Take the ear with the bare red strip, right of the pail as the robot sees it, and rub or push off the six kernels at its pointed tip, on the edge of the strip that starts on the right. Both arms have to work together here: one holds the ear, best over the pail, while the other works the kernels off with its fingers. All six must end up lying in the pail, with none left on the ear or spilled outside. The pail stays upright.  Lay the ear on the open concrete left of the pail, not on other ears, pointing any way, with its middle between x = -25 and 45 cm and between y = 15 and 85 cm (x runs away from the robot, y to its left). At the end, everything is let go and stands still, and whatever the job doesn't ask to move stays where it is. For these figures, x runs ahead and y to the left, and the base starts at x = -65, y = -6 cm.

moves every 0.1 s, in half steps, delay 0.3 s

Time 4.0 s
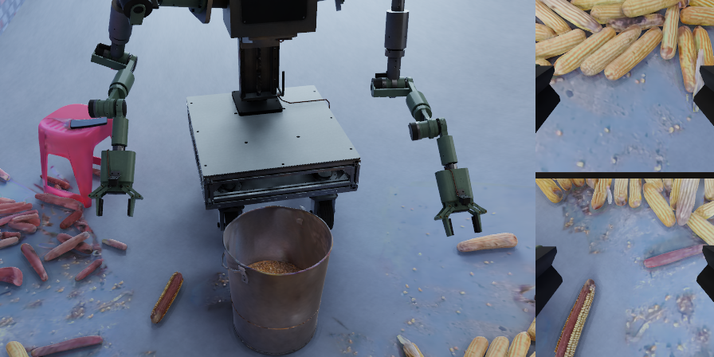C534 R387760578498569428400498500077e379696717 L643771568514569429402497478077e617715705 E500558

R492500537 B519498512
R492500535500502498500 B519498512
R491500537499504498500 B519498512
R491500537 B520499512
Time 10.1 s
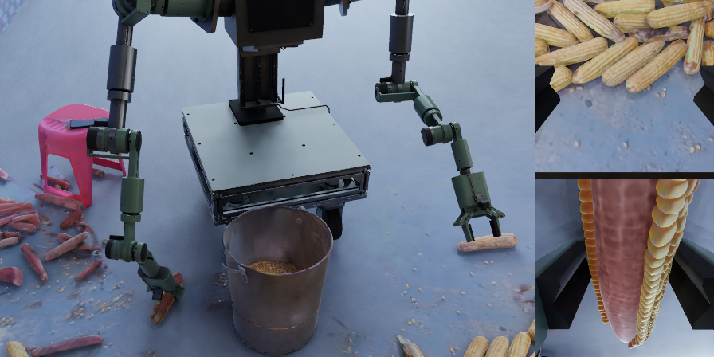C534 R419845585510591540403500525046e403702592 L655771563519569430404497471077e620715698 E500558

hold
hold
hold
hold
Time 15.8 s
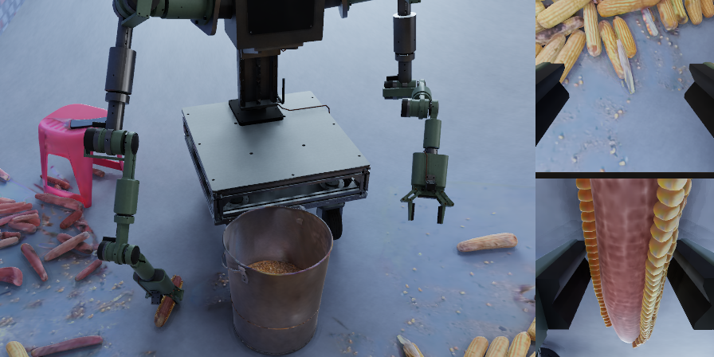C534 R419844579516591537402510518046e401705595 L610758568488573433401497515069e627715700 E500558

R500476500e511536570 L483496501
R499466502 L479494502500506500500
R502424501 L448486506501514498500
R502392499498502501490 L427480508501518498500
R505384489492508506490 L424478509501520498500
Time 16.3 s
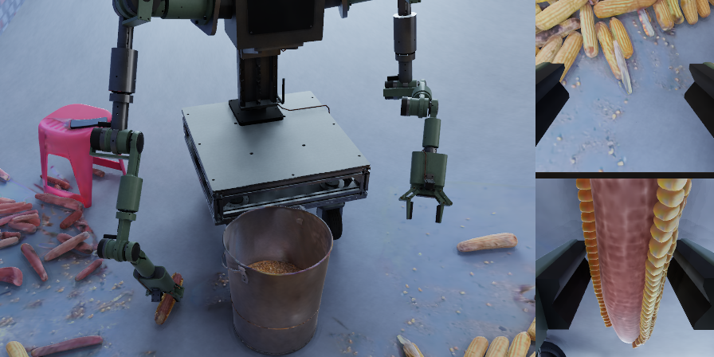C534 R419839580516591538402510517046e402710607 L608757569486573433402497518069e628715700 E500558

R504384485491510508490 L422480509501522498500
R507384483490510507490 L422480509501520498500
R507386481487512509490 L424478509501520498500
R507386481487512509490 L422476509501520498500e502498463
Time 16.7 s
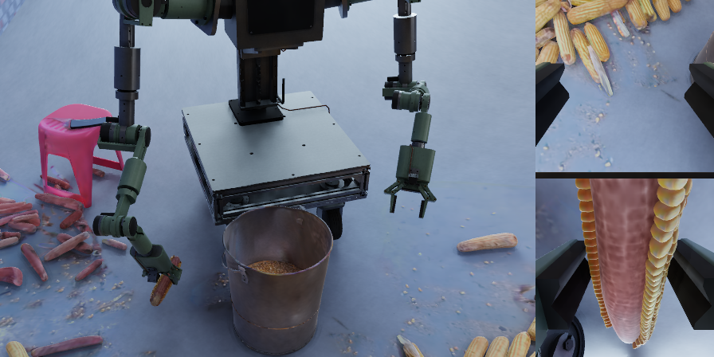C534 R420815578515593533403507523046e404715623 L592752571477574436405499532069e627715696 E500558

R509386482489512509490 L422476509501520498500e502496459
R507386481489512509490 L422478509501522496500
R508384479489512509490 L422478509501522496500
R508384479489512509490 L422478509501520498500
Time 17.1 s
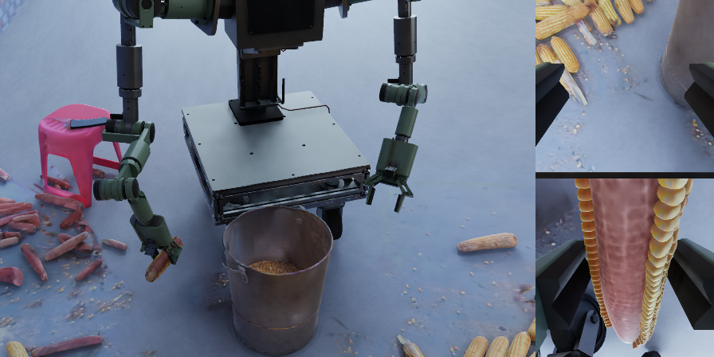C534 R422790574511597524405503531046e406716629 L575747573469575441411500546069e626715689 E500558

R509384478487512509490 L423478507501520498500
R514384475486512511490 L421480506501520498500
R518386474488514511490 L420480504501518498500e488490449
R538398469490518514490 L420486502501514498500e488490449
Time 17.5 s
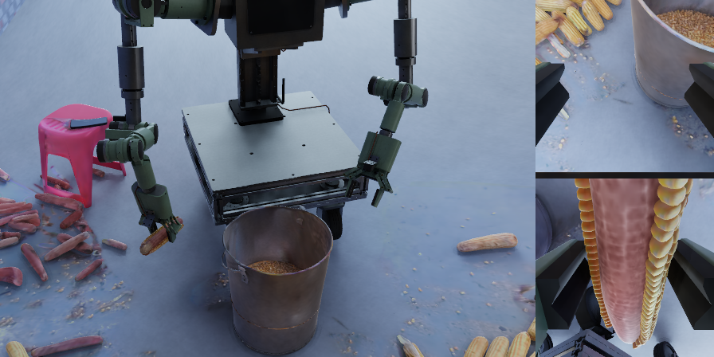C534 R424765571506599516408499540046e410715624 L559743575462576447420501559069e623714680 E500558

R558406467491522518490 L420490502501514498500
R582432461493524519490 L421494500500510500500
R601454458496524520490 L420498498500508500500
R610480463501524519490 L418502495e473486457
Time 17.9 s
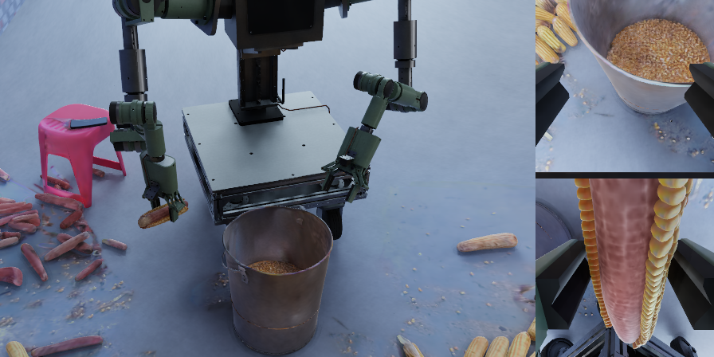C534 R431742565496600508416492553046e420711612 L541739575457577453427502569069e618712670 E500558

R614498464501524519490 L419506492e480484453
R614504466501522519490 L419508492
R614506466503522518490 L420508490
R613514470503522518490 L424520489e469484462
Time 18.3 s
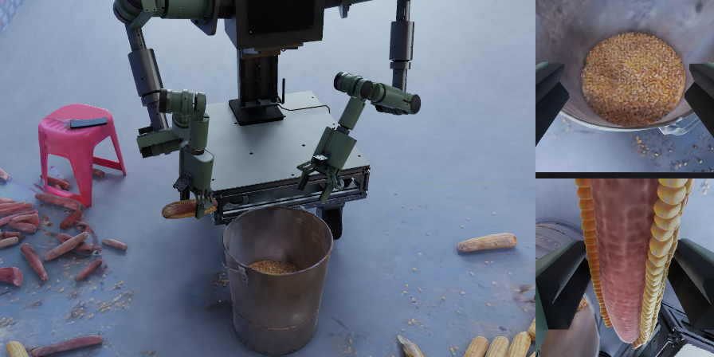C534 R453737557482598510430480569046e441702601 L524740574455577455430501571069e610710662 E500558

R611522476502520515490 L427528487e479478457
R575546492502510509490e536464483 L441542481
R543568510e502500501 L455558477
R521560514 L468556482e496488476
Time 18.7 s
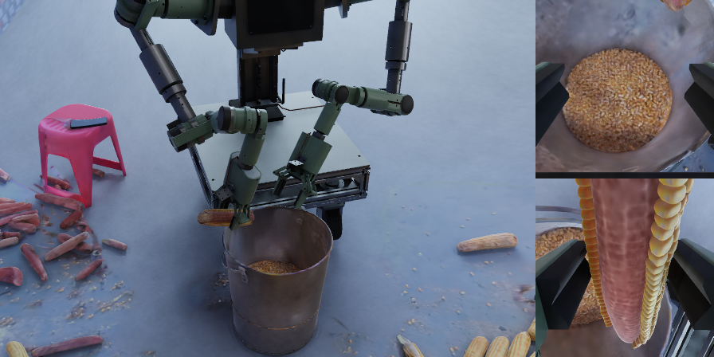C534 R477741550472595516447471580046e459691598 L507745572456577454430501571069e603707655 E500558

R513544512 L480552484e509484469
R506522508 L486536485
R501506502e487506488 L493530490
Re486504485 L495514496
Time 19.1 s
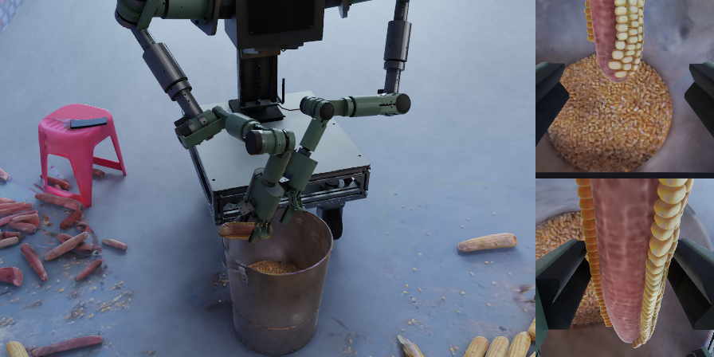C534 R484752551471594516447470580046e463688597 L500756568455577454430501571069e600704652 E500558

Le508494486
Le510494486
hold
hold
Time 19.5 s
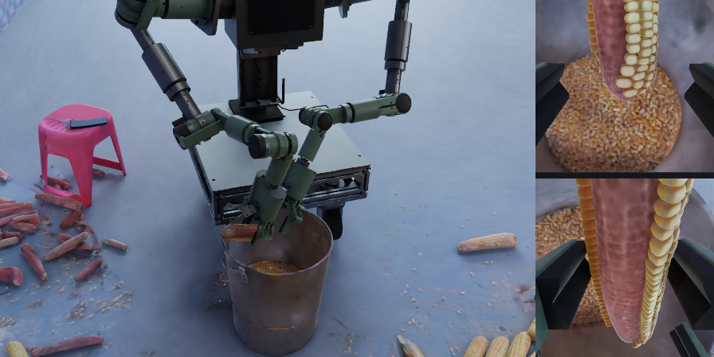C534 R485753552471594516447470579046e462689596 L499760567456577454430501571069e600703650 E500558

hold
L506508493
L513516485501500502500
L514516481503500503500e526486476
L513512483503500503500e527482470
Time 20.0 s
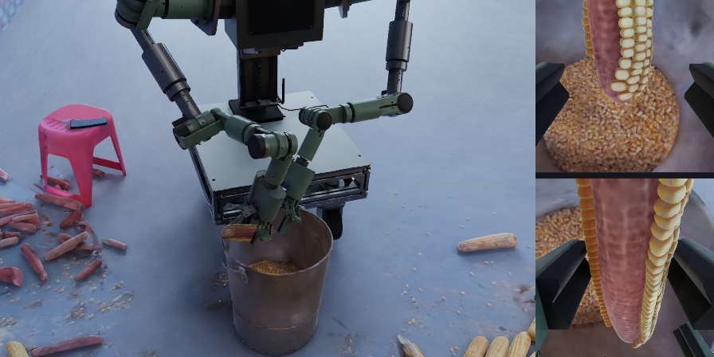C534 R485753552471594516447470579046e462689596 L499760566455577454430502571069e602702648 E500558

L516506482
L517502484
L509500492
Le507494492
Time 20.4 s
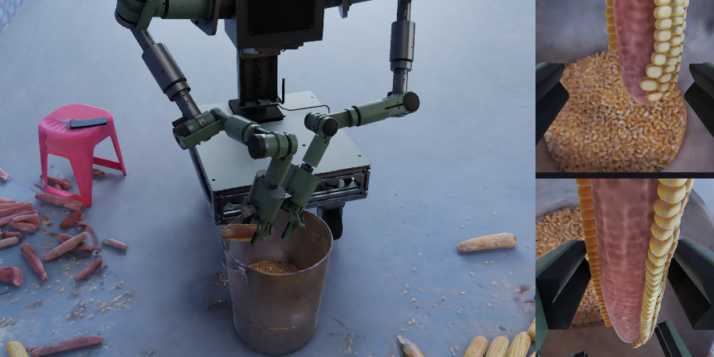C534 R485753552471594516447470579046e462689596 L502763563454577456430499571069e605700644 E500558

Le507496492
hold
hold
hold
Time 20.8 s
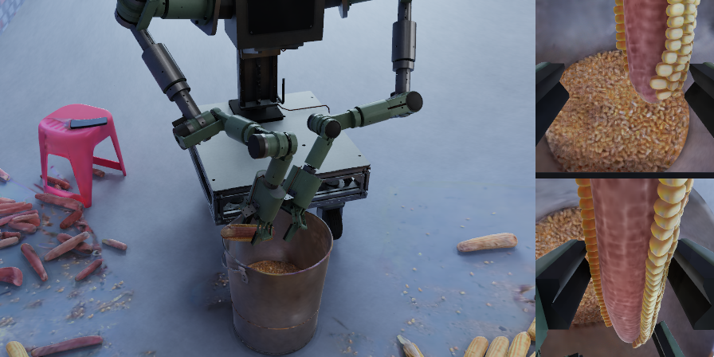C534 R485753552471594516448471580046e461689596 L503763562453577456430498572069e607699643 E500558

L499498504
L495494509
L492496512
L490500514
L498502506e513490485
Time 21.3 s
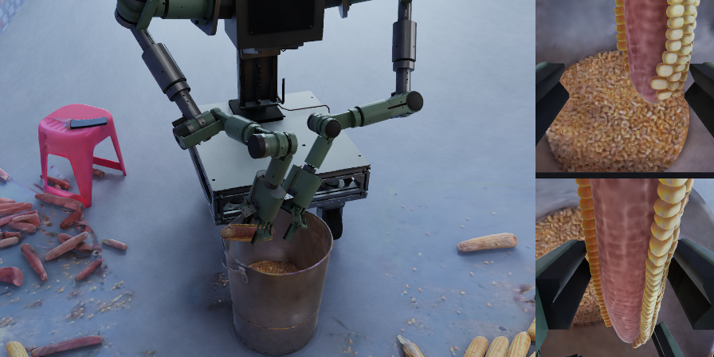C534 R485753552471594516447470580046e461689596 L503762562454577456430499571069e607699643 E500558

L507502496e519484476
L509504490
L508502488
L507504492
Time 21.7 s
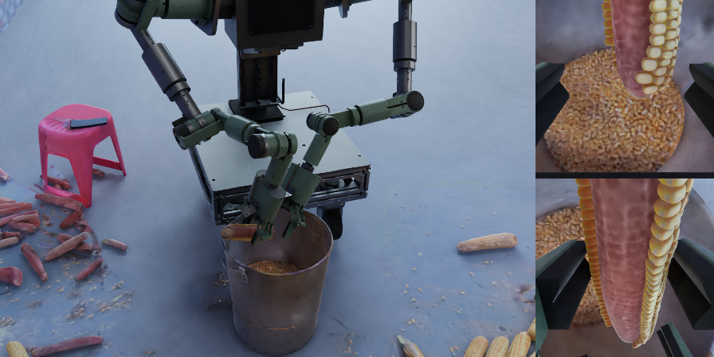C534 R485753552471594516447470580046e461689596 L503762563454577456430499571069e608698642 E500558

L507504492
L506502495e510492488
Le507492490
hold
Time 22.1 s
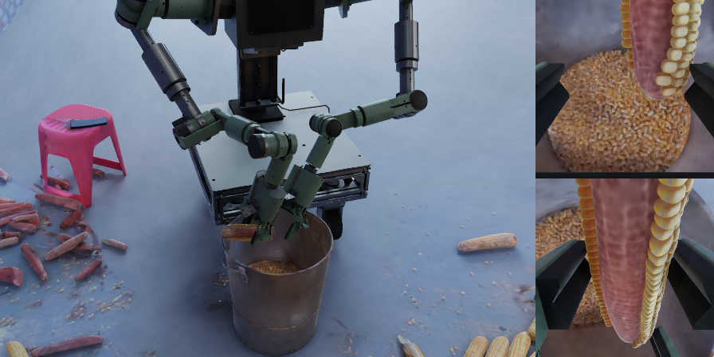C534 R485753552471594516448471580046e461689596 L504762562453577456430498571069e609697640 E500558

hold
hold
L503502497
L507504492
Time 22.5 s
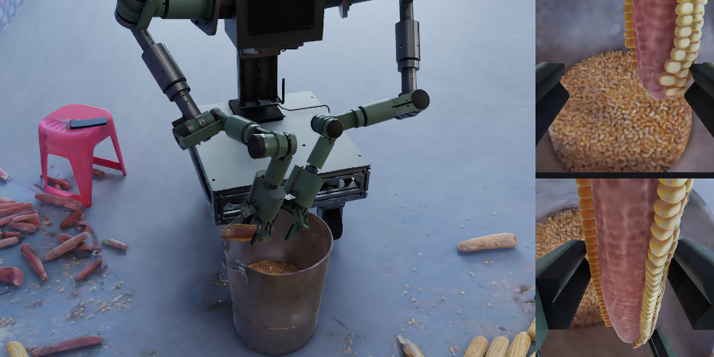C534 R485753552471594516448471580046e461689596 L504762561453577456430498571069e610696639 E500558

L509502490
L514502489
L514500489
L513500491e515488486
L515500490e517486486
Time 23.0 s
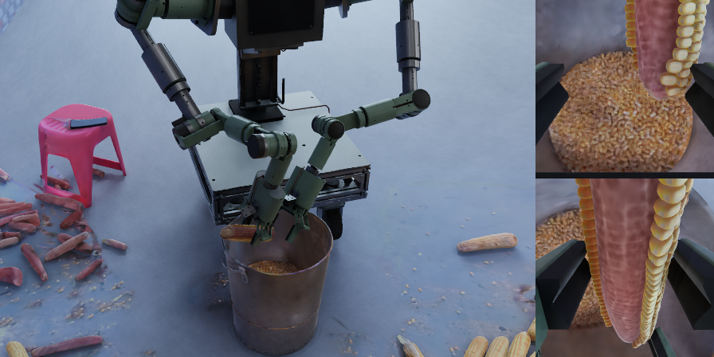C534 R486753551472595515448472581046e461689596 L505762560452576456431498572071e611695638 E500558

L516498488
R497500503 L515500490
R496500505 L514500489
R496500505 L515500490
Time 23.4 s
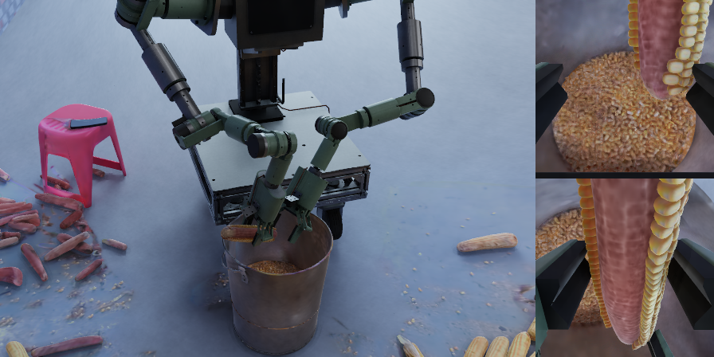C534 R486753551472595514449473582046e461689596 L506761559452576457431497572071e613693636 E500558

R496500505 L517500490
R496502505 L518500489
R496502505 L518500489
R496500507504496501490 L518500489
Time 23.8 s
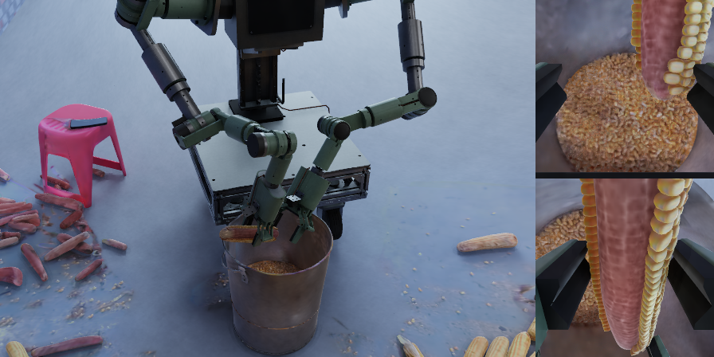C534 R486752550473595514450474582046e461689596 L507760558451576457431497573072e615692635 E500558

R496500507504496501490 L517500490
R496500507504494501490 L514492502e514492494
R496500507504492501490 L511486514e516496496
R496500505504494501490 L489488530
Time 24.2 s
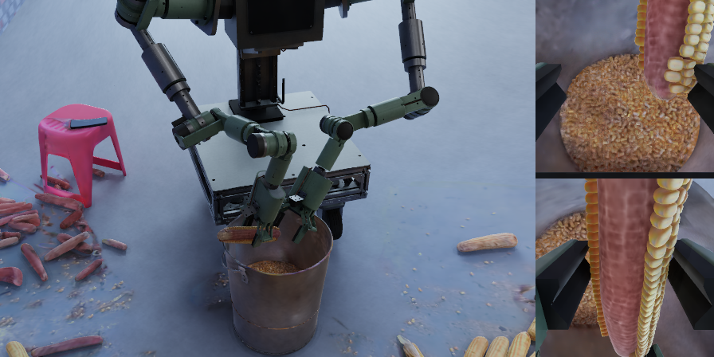C534 R486753550472595514452474584046e461689596 L509759557451576457431496572072e616692635 E500558

R495500503 L468490547
L456498550
L448502550
L468502530
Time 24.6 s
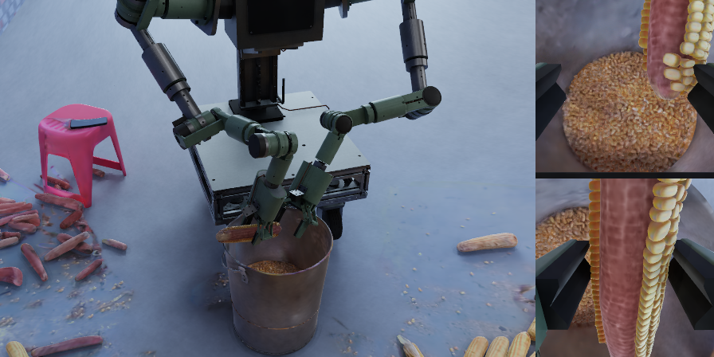C534 R485753552471594516448470580046e462689596 L509757561454577456430499571071e616692635 E500558

L491502508
hold
hold
hold
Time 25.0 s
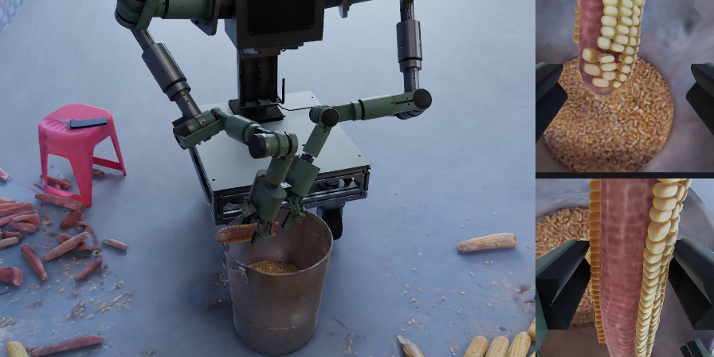C534 R485753552471594516448470580046e462689596 L501757568453577456430498572071e612694637 E500558

hold
L504502493507506496500
L511502484517512492500
L512498481519512493500
L512500479519512493500
L510500480519514491500
L510500480519512491500
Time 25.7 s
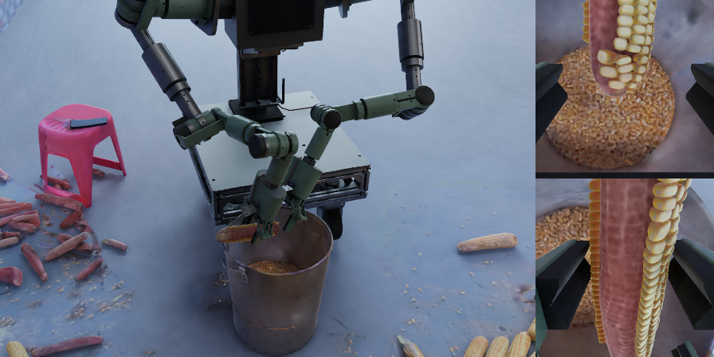C534 R485753552471594516448470580046e462689596 L504758566454582467435495576071e611687630 E500558

L512498481510506495500
L509498484e503478484
L507500490e507486490
L503500497
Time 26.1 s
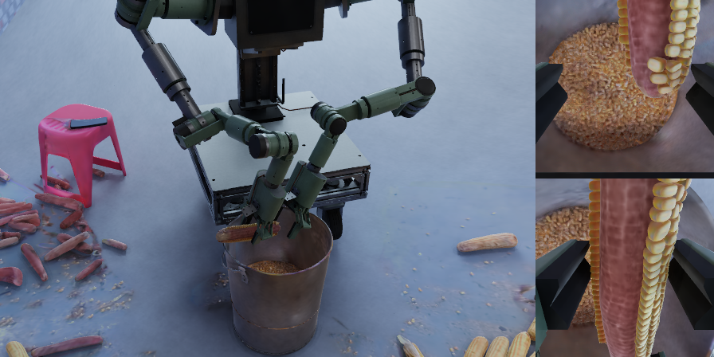C534 R485753552471594516448470580046e462689596 L507758560457588480441490580071e608678621 E500558

hold
hold
hold
hold
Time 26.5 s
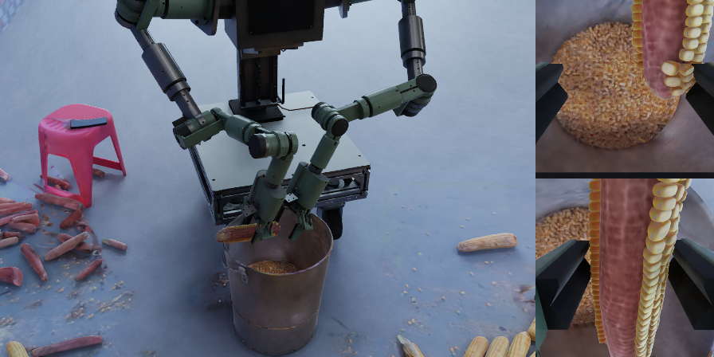C534 R485753552471594516448470580046e462689596 L508758560458588480441489580071e608675620 E500558

L504502495
L505504491
L505504491
L507502492
L509502490
L509504490
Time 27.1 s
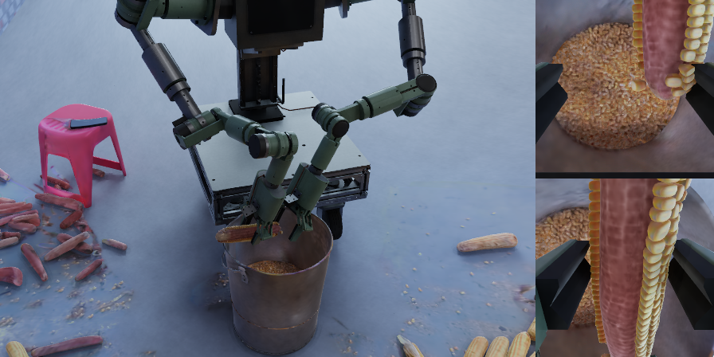C534 R485753552471594516449471581046e462689596 L508758559457588481441489580071e608675619 E500558

L510504488
L510502488e507488492
L508502494e506490493
L506502495
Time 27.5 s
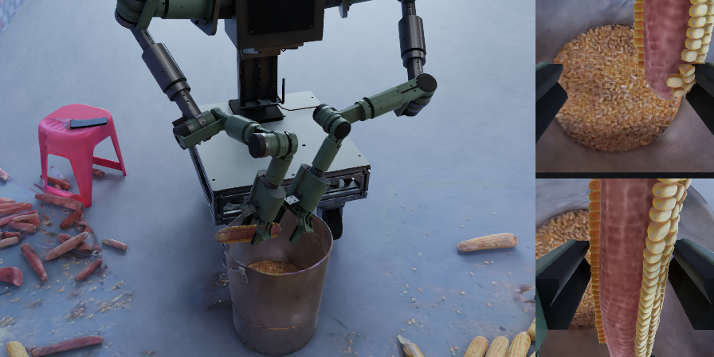C534 R486753551471595515450472582046e462689596 L508758558456588481442488580071e608675619 E500558

R499502504 L506502495
L506502495
L505502497
L505502497
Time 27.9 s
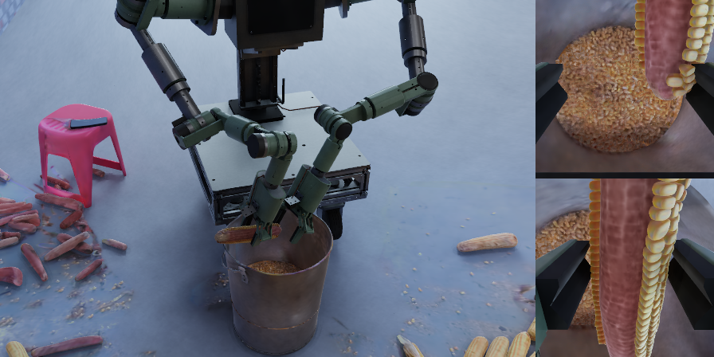C534 R485753551471595515450472582046e461689596 L508758557456588481442488580071e608673618 E500558

L505502497
L505502497
L505502497
R497500503 L505502497
R497500503 L506504495
L505504497
L505502497
L507502498
R499500504 L510502495
L512502489
L512502487
R497500503502494499490 L514502487
R496500505504494499490 L511502491
R496502505504494501490 L508502494
R496500505504494501490 L508504494
R498500508504494499490 L507504496
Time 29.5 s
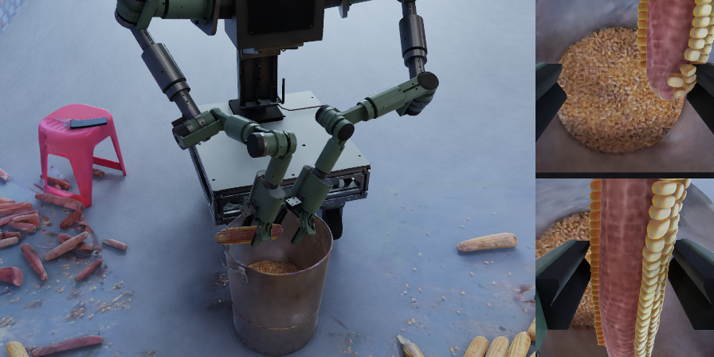C534 R486753550472595514451473583046e461689596 L509758556455587482442487580071e608673618 E500558

R498500506504494499490 L507502496
R496500505504494499490 L507504496
R496500505504494501490 L507504496
R496500505504492501490 L507502496
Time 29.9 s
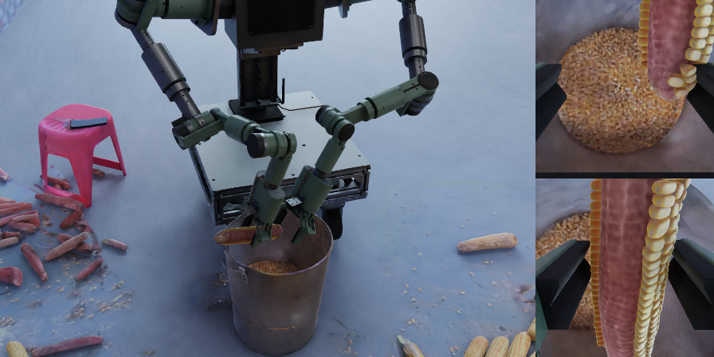C534 R485753550472595514451473583046e461689596 L509758556455587481442487580072e608673618 E500558

R498500506504494499490 L510504495
R498500506504494499490 L507504496
R498500506504494501490 L507504496
R498500506504494501490 L510504495
